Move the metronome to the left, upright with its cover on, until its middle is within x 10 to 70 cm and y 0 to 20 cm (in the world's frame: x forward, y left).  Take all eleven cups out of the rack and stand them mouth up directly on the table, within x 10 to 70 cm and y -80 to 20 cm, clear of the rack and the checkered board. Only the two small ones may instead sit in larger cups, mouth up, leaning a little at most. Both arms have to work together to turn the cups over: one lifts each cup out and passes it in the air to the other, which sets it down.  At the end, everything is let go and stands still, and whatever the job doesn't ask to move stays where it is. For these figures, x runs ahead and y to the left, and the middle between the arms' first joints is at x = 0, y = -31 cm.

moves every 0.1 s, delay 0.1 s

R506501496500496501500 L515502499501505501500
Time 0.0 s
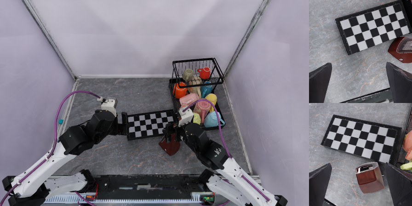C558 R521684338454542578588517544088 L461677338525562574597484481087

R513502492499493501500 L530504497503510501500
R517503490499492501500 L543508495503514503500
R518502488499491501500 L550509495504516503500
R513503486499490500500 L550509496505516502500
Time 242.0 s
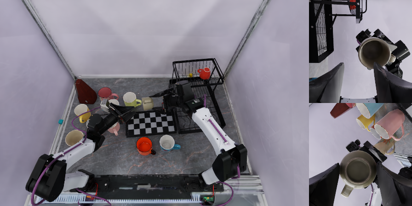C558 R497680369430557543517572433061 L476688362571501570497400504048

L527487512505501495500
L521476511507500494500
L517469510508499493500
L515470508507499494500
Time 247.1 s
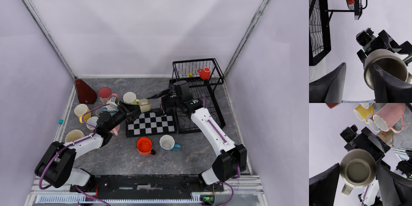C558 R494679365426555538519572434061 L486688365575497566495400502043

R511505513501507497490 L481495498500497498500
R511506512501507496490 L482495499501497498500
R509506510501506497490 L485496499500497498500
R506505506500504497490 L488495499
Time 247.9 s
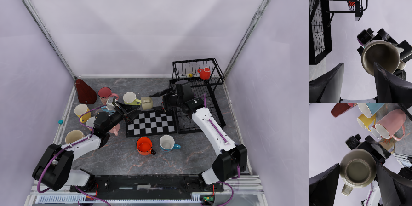C558 R497679369430556544517573434061 L482688364574498567495400502048

R500502498 L495495500
R499502498 L498497500
R499502498
R499502498
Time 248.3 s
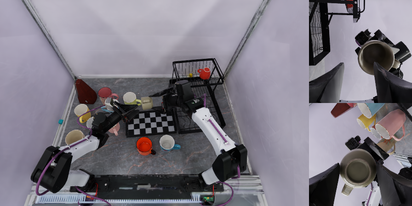C558 R497679369430556544517573434061 L480687364573497568494400502048

R500502498
R500502498
R500501498
hold
hold
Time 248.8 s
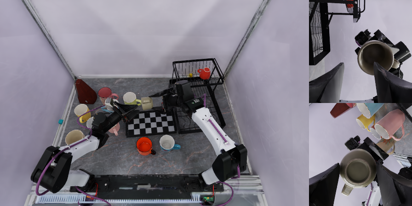C558 R497680369430557543517572433061 L480687364573497568494400502048

hold
hold
L504496500503503497500
L509492501504506494500
L512496503503507493500
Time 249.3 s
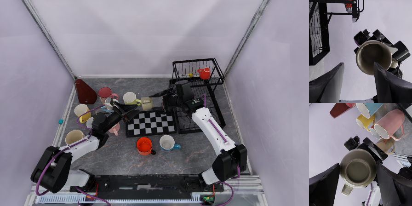C558 R497680369430557543517572433061 L480686364573495568492400501048

L514503507501507493500
L518502509500505495500
L520496509501503497500
L518491508502501498500
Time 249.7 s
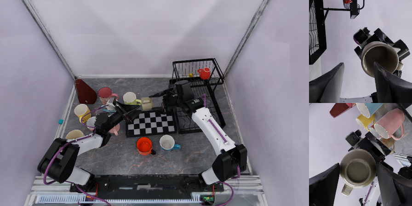C558 R497680369430557543517572433061 L483689365576492565488401502048

L518490506502500498500
L516495507
L515497509
L514497509
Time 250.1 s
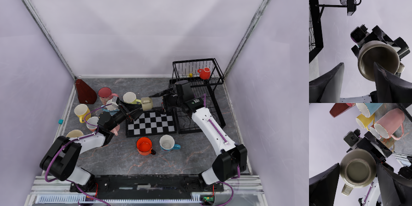C558 R497680369430557543517572433061 L487687365577490563487401501048

L511497509
L511498508500500500500
L513499507
L512499507
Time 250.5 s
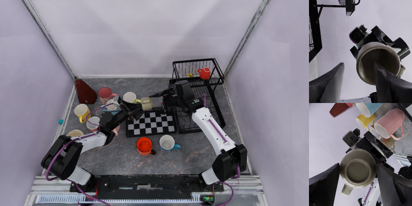C558 R497680369430557543517572433061 L489686365577489563486401500048

L511500506
L508502507
L506502507
L506502507
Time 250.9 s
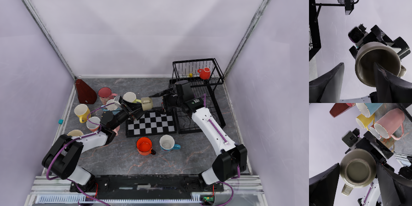C558 R497680369430557543517572433061 L491686365578489562486401500048

L506501507
L506502506
L504504504
L502504502
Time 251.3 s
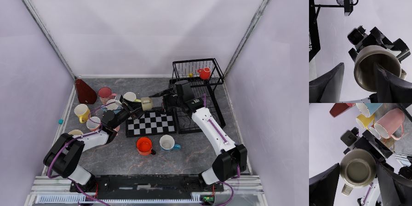C558 R497680369430557543517572433061 L492685367577488562486401500048

L500503501
hold
hold
hold
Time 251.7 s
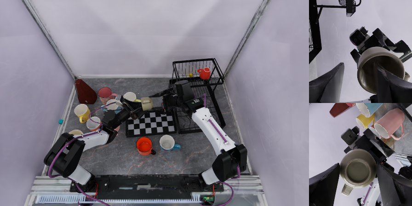C558 R497680369430557543517572433061 L492686367577490563486401501048

hold
hold
L500499500501500500476
L500499500501500500476
L500499500501500500482
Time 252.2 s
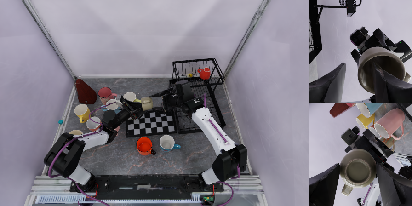C558 R497680369430557543517572433061 L492686367577490563487401501034

hold
hold
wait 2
L500499500500500499487
L500499500500500499487
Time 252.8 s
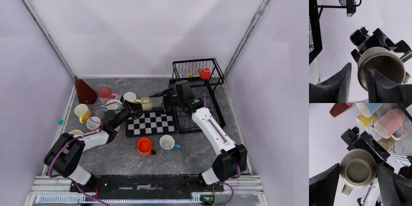C558 R497680369430557543517572433061 L492686367577490563487401501023

L500499499500500499490
hold
hold
hold
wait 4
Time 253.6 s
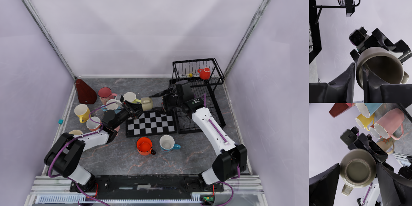C558 R497680369430557543518572433061 L492686367577489563486401500012

hold
L499502500499500500489
L499502500500500501489
L500502500500500501492
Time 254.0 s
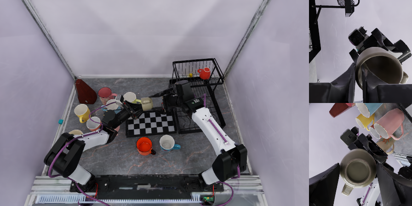C558 R497680369430557543518572433061 L492686367577489563486401500009

L500502500501500501492
L499502500501500501492
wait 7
R500500500500500501522
R499500500500500501522
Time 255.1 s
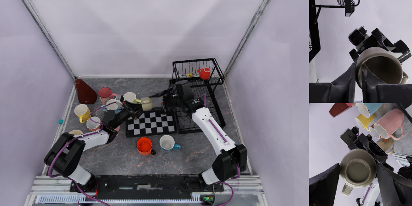C558 R497680369430557543518572433061 L492686367577489563486401500009

R499500500500500500520
R500502499 L501497500
R501503499 L500494500
R501503499 L500494500
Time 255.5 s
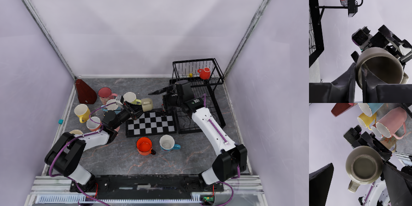C558 R497679369429556543516572433081 L492687367577490563488401499009

R501503499 L500494500
R511499489499498498500 L500495500
R521494479497497497500 L500495500
R522493478497497497500 L500495500
R529487474499496496500 L498501497498502503492
R531483472500495494500 L496508493497503509492
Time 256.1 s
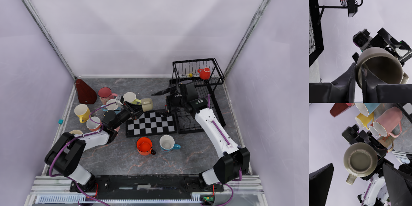C558 R501678367430557542517571432081 L492687367577490563488401500009

R534482472501494493500 L494513491496503513492
R539478480505494490500 L488510485498504516492
R541478485508493487500 L483510482500504519492
R539482489508492485500 L482513480500505520492
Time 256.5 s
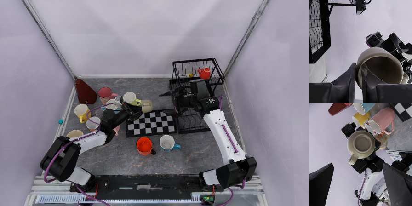C558 R512672363433560543523572435081 L490689365579500561497400504009

R540488496509492482500 L479516476499505523492
R539497503508491480500 L479521472498506527492
R531506505505492482500 L482522476497505524492
R533510510505493480495 L481519475498506525492
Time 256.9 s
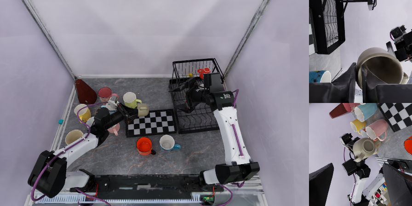C558 R524663364439562549535577447081 L484690359579514560515401503009

R535510513507493478495 L481515475499506526492
R530507512506494482500 L484510479500506521492
R533507516508495480500 L482506476501506522492
R534510518508494479500 L480507475501506524492
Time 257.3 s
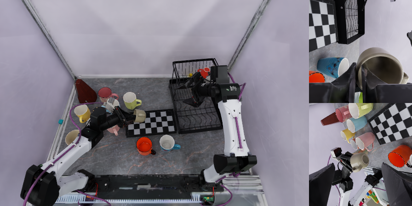C558 R533663370446566552549575456077 L479693353576531557535406504009

R528509515506495482500 L483508479500505521492
R531509520507495480500 L480507478501504523492
R533510522508495478500 L478509476500504525492
R528508518507496482500 L482509480500504521492
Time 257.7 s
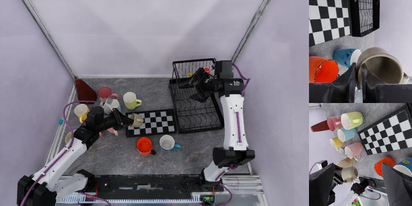C558 R541663376454569556562570465077 L474693347571544554552415501009

R532509522508496480500 L480508477500505523492
R534510524508495479500 L479510475500505525492
R529507521507496482500 L483508478500505521492
R532509524508496480500 L481507477501505523492
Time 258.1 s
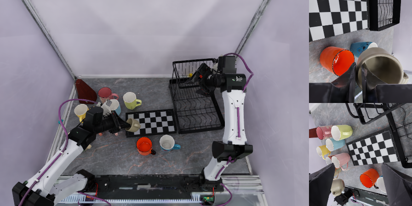C558 R549664383463569562574562475077 L468695342563558552568427500009

R534509525509495478500 L478509476501504525492
R528505523509496481500 L481508480500504521492
R531505528511496480500 L479509479501504522492
R534505532512496478500 L476511479501503524492
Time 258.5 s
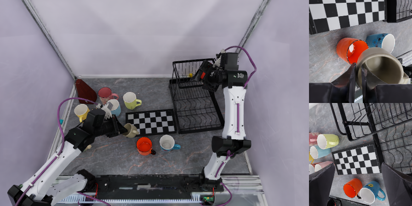C558 R556665389471569566584552483077 L464697337552568551581441497009

R529503528510496482500 L480509482501503521492
R532504533511496480500 L479511481501503523492
R534504535512495478500 L476514483501502525492
R529503529511496481500 L480512485501502521492
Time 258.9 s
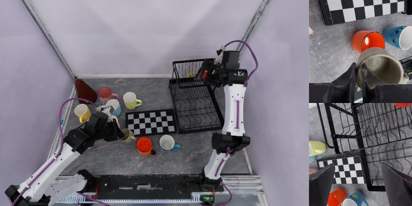C558 R563667396478567571591540491077 L460700332540577550590457494009

R531502533512496480500 L480515486501502522492
R533502536513496478500 L480518488502502523492
R529504532510497481500 L483516490502502520492
R530510536509497480500 L486528491502503520492
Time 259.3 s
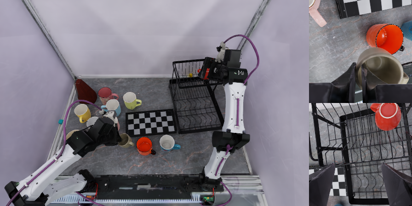C558 R570667404484562577597525500077 L457703327528582550596473490009

R531512537509496480500 L487541493501502521492
R528510534509497482500 L489545492500502520492
R525513527506498486500 L493547495500502515492
R520515520503499489500 L495542501502501509492
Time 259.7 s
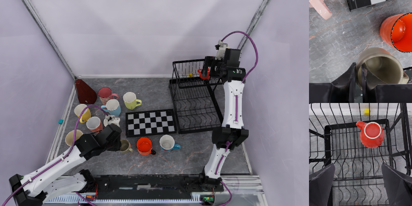C558 R577670413489558581599510506077 L455712324517585549598489485008

R516517516501500492500 L497540503502500505492
R514519514500500493500 L499535503502500503492
R512517511500501495500 L499528502501501503492
R510513508500501496500 L498524501501500504492
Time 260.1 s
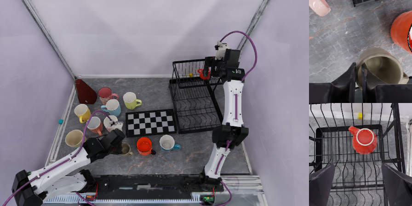C558 R580672416491557582600504508077 L455724323514586549599492485008

R509509507500502497500 L496521499500501505492
R508506506500502497500 L494519498499501505492
R508505505500502497500 L492517497499500505492
R507506505500502497500 L491516497499500505492
